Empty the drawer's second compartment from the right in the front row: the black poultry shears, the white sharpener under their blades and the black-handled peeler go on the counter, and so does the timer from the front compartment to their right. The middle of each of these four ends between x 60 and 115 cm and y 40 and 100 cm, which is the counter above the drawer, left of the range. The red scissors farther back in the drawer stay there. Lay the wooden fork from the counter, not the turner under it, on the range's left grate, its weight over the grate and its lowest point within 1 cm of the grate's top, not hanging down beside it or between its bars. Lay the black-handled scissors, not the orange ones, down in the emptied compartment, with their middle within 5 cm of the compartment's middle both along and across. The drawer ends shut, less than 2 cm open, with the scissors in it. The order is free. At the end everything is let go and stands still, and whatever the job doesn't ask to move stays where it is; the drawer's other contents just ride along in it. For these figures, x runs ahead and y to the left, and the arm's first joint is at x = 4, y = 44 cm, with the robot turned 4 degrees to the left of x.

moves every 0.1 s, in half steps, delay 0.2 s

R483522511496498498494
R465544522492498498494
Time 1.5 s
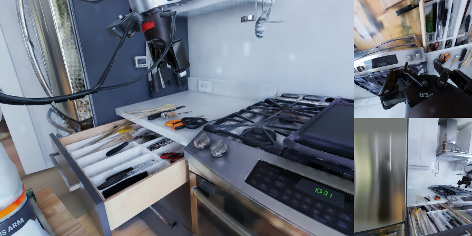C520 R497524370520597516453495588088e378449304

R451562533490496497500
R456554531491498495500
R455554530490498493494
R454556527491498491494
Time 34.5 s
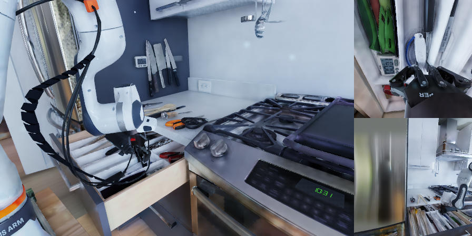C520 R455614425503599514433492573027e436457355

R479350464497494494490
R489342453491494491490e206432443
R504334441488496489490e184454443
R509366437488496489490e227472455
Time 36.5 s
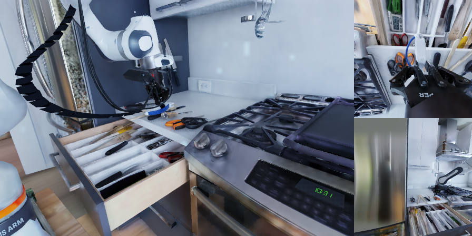C520 R480560451510598517431495572027e423449344

R559514543
R562512545496498503490
R570508551e570550539
R558508540
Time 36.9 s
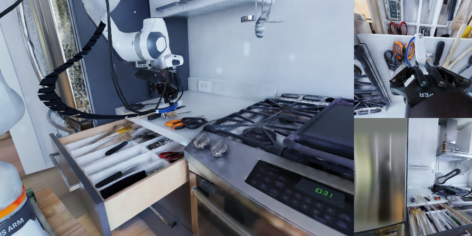C520 R491561460509598519431493572027e437455347

R561506544
R566504546
R574502553496498500490
R563502543
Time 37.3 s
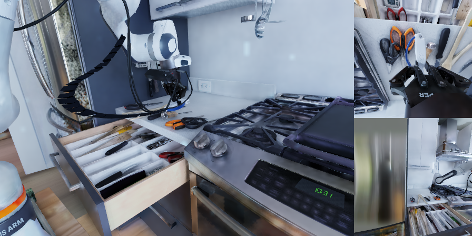C520 R499562468509598519431493572027e445462352

R567504545
R569502548497498501490
R577500555
R566498546
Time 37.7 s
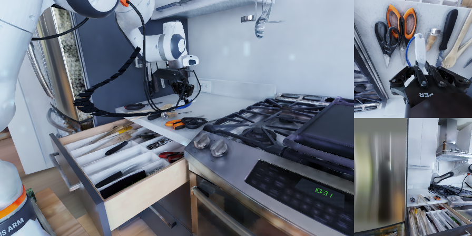C520 R507563475510598519431493572027e451469357

R565510548498496499490
R569520550498494499490
R572524552496494498490
R555516536498494499490
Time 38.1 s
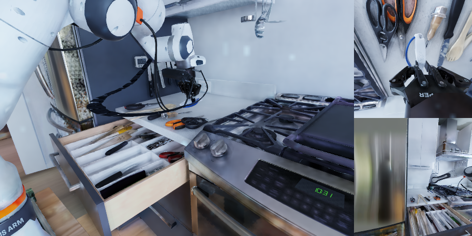C520 R515565482511597520432493573027e455478364

R549522531498492499490
R541524522497492501490
R539522516496492500490
R535520514496492498490
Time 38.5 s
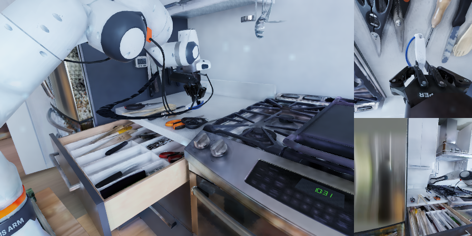C520 R521570488511597520432493573027e458488370

R531514514498492499490
R525504509498492499490
R520500501498492499490
R518498496496494498490
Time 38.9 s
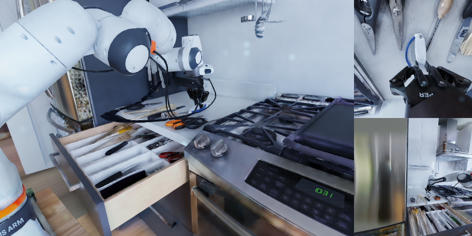C520 R524576491510597520432492573027e459494374

R515500492496494498490
R514500491496492498490
R511502492496492498490
R511498492498492499490
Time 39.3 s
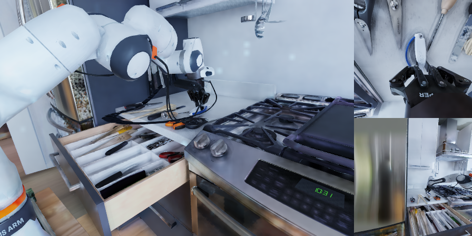C520 R525578492510598519432493573027e459497375

R511498492498492499490
R509498491498492499490
R509498491498492499490
R509498491498492499490
R509498491498492499490
R509498491498494499490
R508498493
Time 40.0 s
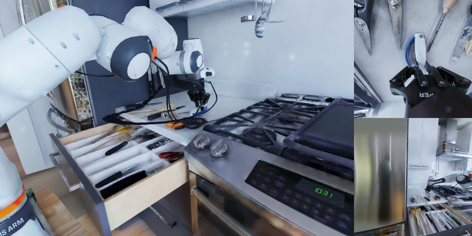C520 R525578492511598519431494572027e459497375

R505496496
R499496497
R496496498
R496496498
